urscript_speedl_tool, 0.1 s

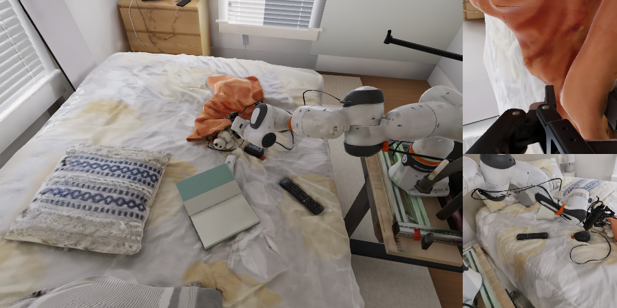R -8 878 1019, -47 39 79, 18 92 -35, 44. Camera 962, 0 74 67, 100 0 0

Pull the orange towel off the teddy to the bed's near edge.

speedl(in_tool([0.000, 0.000, 0.000, 0.00, 0.00, 0.00]), a=5)
rq_move(129)
